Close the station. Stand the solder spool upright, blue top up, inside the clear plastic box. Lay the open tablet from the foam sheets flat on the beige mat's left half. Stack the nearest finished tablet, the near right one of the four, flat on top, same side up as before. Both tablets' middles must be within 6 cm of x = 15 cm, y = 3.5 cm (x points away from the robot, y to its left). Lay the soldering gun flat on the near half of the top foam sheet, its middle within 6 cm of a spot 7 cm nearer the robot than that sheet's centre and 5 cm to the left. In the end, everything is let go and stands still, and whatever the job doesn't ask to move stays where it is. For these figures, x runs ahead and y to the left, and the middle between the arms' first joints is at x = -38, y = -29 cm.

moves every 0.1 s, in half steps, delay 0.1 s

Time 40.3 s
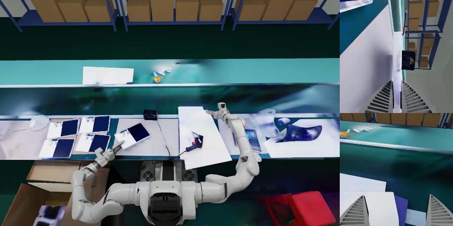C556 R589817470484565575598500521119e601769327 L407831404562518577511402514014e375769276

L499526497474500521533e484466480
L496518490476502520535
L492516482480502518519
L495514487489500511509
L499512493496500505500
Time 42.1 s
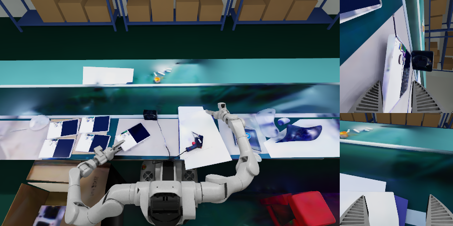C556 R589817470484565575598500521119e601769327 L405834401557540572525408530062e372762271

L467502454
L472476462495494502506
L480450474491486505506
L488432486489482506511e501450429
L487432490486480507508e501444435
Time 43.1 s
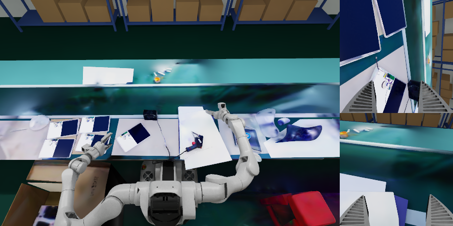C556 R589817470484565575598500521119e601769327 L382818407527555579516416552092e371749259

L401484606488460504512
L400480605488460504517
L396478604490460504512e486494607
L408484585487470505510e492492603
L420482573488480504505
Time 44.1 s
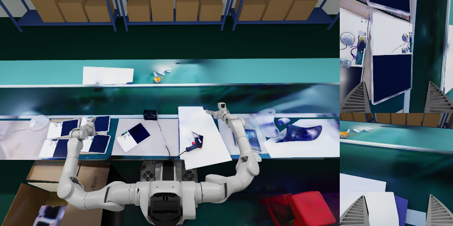C556 R589817470484565575598500521119e601769327 L346823437494576565494435575119e366744298

L477500519494500500500
L480492518496500500500
L484492513
L492492510
L497498503
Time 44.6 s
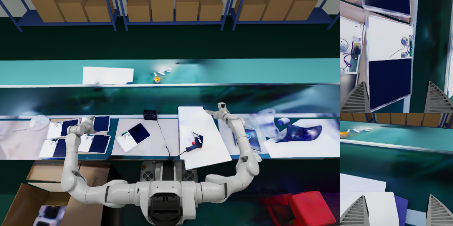C556 R589817470484565575598500521119e601769327 L342824441495578562493438578119e367744305

hold
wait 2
L497512501
L496522505498500499500
L495528511
L496528516
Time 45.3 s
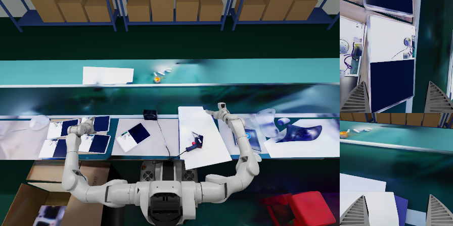C556 R589817470484565575598500521119e601769327 L342827441495579561493439579119e368745307

L498526514
L502522512
L500516511
L501516509
L500512496
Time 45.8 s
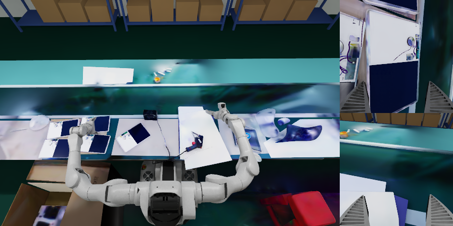C556 R589817470484565575598500521119e601769327 L341833444495579561493438579119e369748310

L501506483496500498500
L501508468494500500500
L498508462494500500500
L497508460492498499500
L498510458491498501500
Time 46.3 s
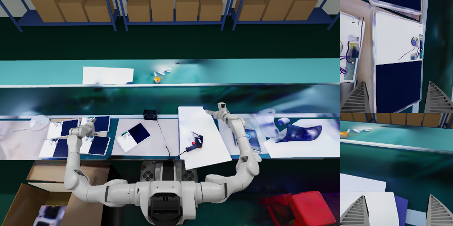C556 R589817470484565575598500521119e601769327 L342833439495580560493440580119e368747308

L500510459491500501500
L500510459492500499500
L498510458492500499500
L499510456492500499500
L499510456492500499500
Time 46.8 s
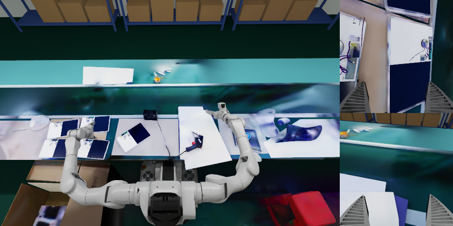C556 R589817470484565575598500521119e601769327 L341834431496583555493444583119e367745303

L500510459492500499500e497504475
L500512459491500501500e499508476
L505512463494500500500
L503512471
L503512473
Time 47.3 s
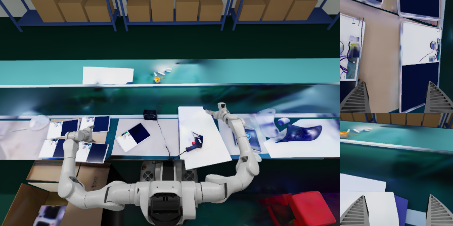C556 R589817470484565575598500521119e601769327 L341834423495585552493448585119e366744298

L503512473494500500500
L503512473492500499500
L503510477494498498500
L501510483
L502510484496500498500
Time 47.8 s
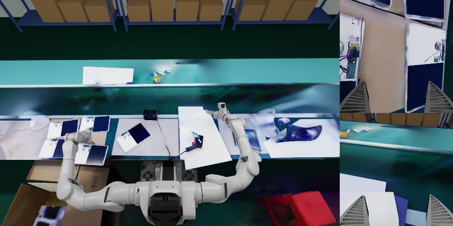C556 R589817470484565575598500521119e601769327 L341834419495587550493450586119e366744295

L503510482
L504510480
L504510480494500500500
L504510484
L502508490
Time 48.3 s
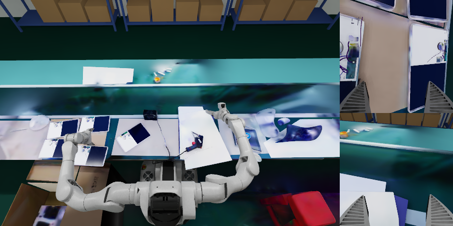C556 R589817470484565575598500521119e601769327 L341835417496587549493451587119e366743294

L503506493
L503506493
L502506494
L502506494
L503506493
L502506494
L502506494
L502486496503500499500
L502466496504500500500
L502454494506500500496
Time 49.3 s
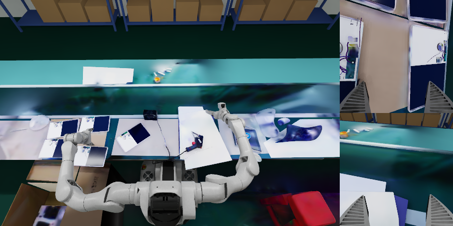C556 R589817470484565575598500521119e601769327 L340832417495587549493451587119e366744292

L503450493509498499500
L504472465513498501492
L505496437517498501495
L510520413517500501492e517526377
L513524408517500501495e525512374
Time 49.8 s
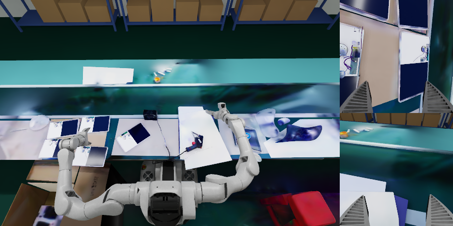C556 R589817470484565575598500521119e601769327 L340821411493579561493439579108e367748276

L512528399517500501492
L509522400520500500495
L508516397522498500491
L506512396523498501494e571510382
L508510388526498500489e582504387
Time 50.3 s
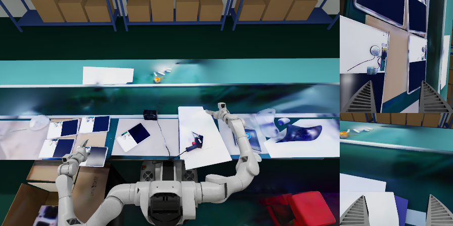C556 R589817470484565575598500521119e601769327 L342823389492565575494424565093e378753246

L506512381527498503493
L506510372530498502488
L506508366532496501492
L501526390532496502488
L501540420530496502493
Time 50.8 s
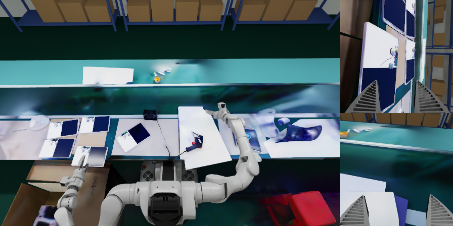C556 R589817470484565575598500521119e601769327 L343824361489542590496409542071e398756225

L504552460530498500489
L501558483530498502493
L499558497528500501490
L497552501526500500494
L496536505519500501495
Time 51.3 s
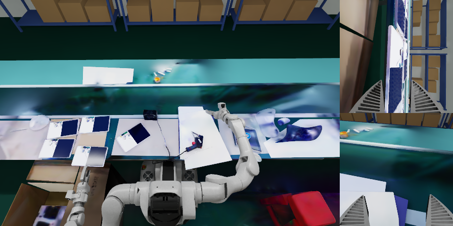C556 R589817470484565575598500521119e601769327 L344838352488518598498402518052e403767229

L494522504513498501500
L492508503506498500500
L495502502
L497498503
hold
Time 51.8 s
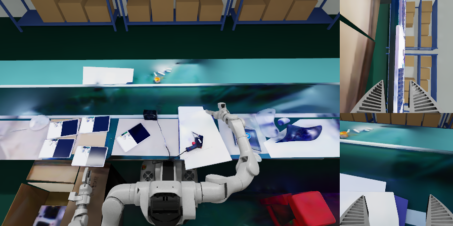C556 R589817470484565575598500521119e601769327 L344842353488511599498401511049e400772236

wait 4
L498500516
L496500531
L493498547
L492494555
L494488550502500501488
L496482540502500501488
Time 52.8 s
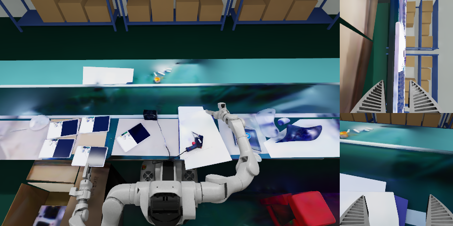C556 R589817470484565575598500521119e601769327 L342843361488511599499401511045e399775239

L498484521502500501482
L498488510504500502488
L497490503504500500484
L499494502503500499491
L502496501502500501484
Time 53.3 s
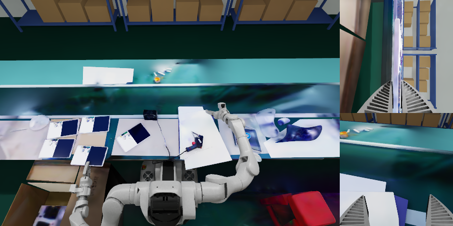C556 R589817470484565575598500521119e601769327 L342841365487510599499400509014e399776241

L502496501502500501489
L502502501500500500491
L502502501498500499491
L502502501498502499491
hold
